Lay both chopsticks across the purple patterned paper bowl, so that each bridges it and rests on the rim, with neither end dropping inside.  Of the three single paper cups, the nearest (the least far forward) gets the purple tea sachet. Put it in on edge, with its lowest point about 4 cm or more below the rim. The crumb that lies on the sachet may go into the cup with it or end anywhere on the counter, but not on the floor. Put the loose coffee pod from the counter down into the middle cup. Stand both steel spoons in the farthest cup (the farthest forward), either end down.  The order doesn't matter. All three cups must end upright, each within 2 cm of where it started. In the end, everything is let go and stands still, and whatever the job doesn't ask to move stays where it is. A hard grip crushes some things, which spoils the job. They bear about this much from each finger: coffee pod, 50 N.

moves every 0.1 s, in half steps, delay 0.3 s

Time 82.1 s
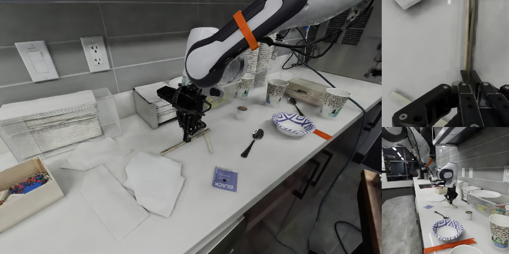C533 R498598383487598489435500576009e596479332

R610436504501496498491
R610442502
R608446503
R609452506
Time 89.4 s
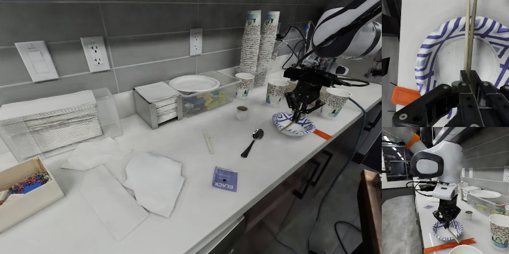C533 R597590402490599487433503574009e643454323

R494504500501498504509
R500502500
hold
hold
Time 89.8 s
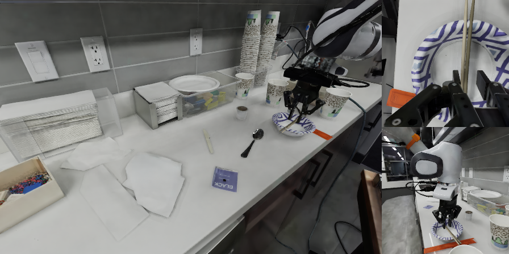C533 R595590402488599488432500573028e643454323

hold
hold
hold
hold
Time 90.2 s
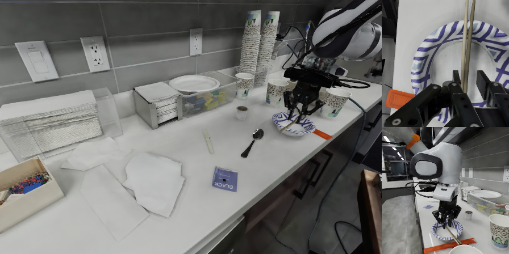C533 R596591402487598488432500573028e643454323

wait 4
R495478503
R490456505
R463436520502496499500
R438420533504492495500
R423426539505490491513
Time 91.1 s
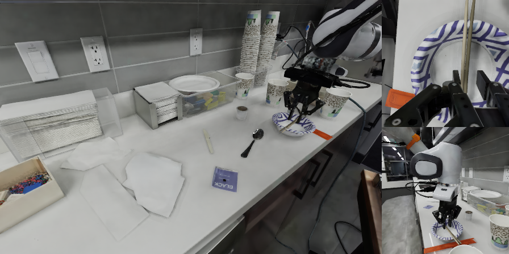C533 R595590402487598489432499573028e643454322

R420440545506488487513
R423456546505488485511
R451478537503492484500
R449494543503492482527
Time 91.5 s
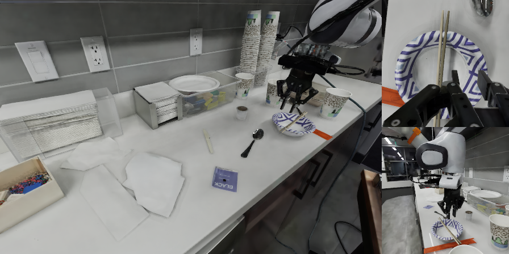C533 R584579407486599491427495569040e642454322

R444504548505490483527
R432506553508488481526
R447506543505492483517
R445512542505492483507
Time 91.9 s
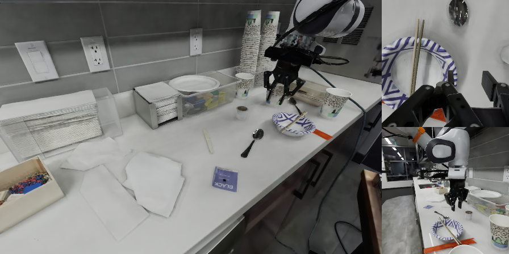C533 R575575412489599494423495563051e637456324

R447514543505492485500
R447514545505494485500
R450514541502494486500
R465510531502496486500
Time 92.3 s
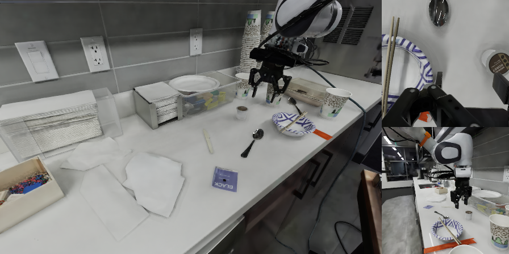C533 R565577417493600497419496558068e629458329

R473512527502498488500
R478512523502498488500
R482510519501500490500
R484510518501500490500
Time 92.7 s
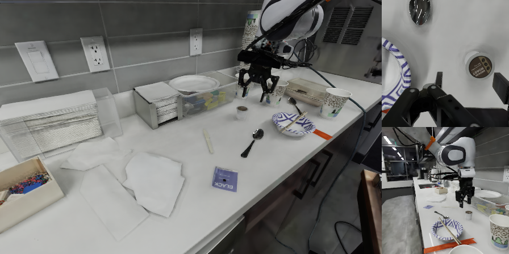C533 R558578421495600499416496555068e623461332

R487508517501500490500
R487508515501500490500
R487508515501500490500
R487510515499500489500
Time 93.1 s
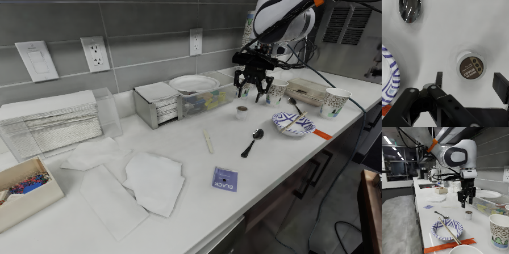C533 R555580423496600500416497554068e620463334

R492508512498500491500
R495506509498502491500
R500502506498502491500
R501500504498502491500
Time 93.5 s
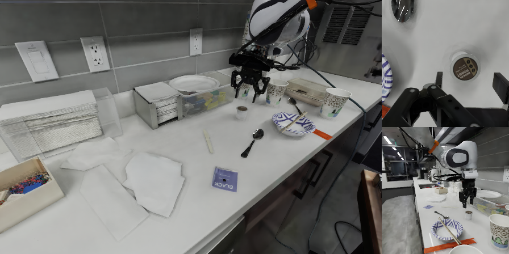C533 R553581425497600500415497553068e618465335

R503500503500502494500
R503500503500502494500
R503502503500502494500
R503502505
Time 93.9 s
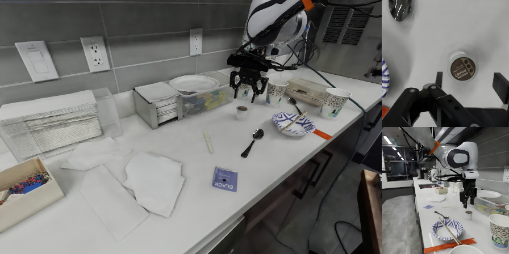C533 R553581425498600500415498552068e617465336

R501502504
R503500505
hold
hold
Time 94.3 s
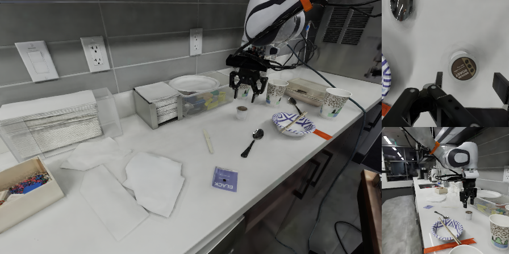C533 R553581425500600500415500553068e617466336

hold
hold
hold
hold
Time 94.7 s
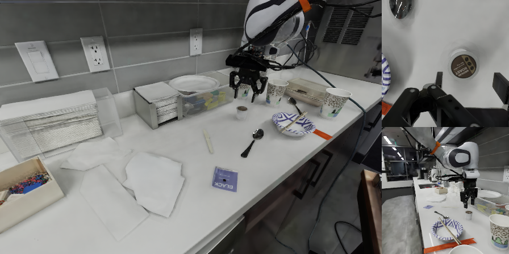C533 R553581426500600500415500553068e616466337

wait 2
R501516496
R501532496
R501534496
R499542496
R498542499
R498538499
R498534501
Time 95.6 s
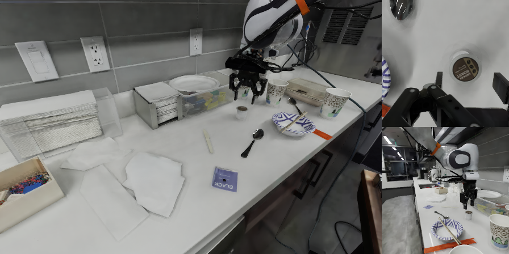C533 R553584425502600499415502553068e615467337

R496530501
R496528501
R496524501
R496524501
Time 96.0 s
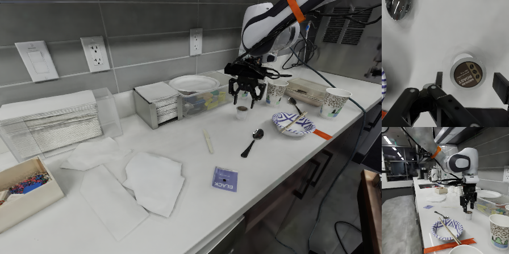C533 R553589425503600499415503553068e614468338

R494524500500502506500
R494520500500502506500
R494516500500502506500
R494512500502502507500
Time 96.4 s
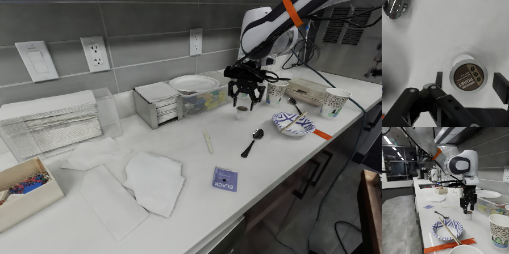C533 R553591425503600499415503553068e613469339

R492510500502502507500
R495508496500500506468
R499506496499500504468
R501502498499498502471
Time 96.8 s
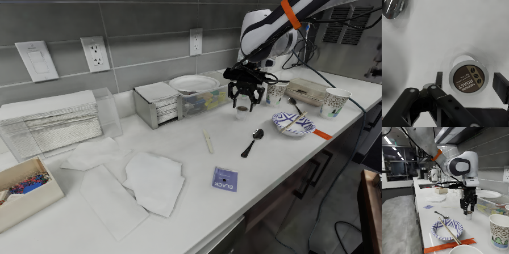C533 R553592426502600500416502553068e613470340

R502500501500498500482
R502498501500498500492
R502498499500498500492
R502498499500498500492
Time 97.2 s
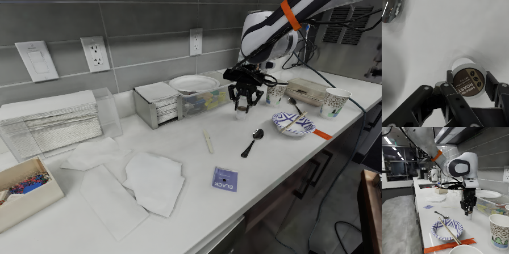C533 R552593425500600500416500554044e612470340

hold
hold
hold
hold
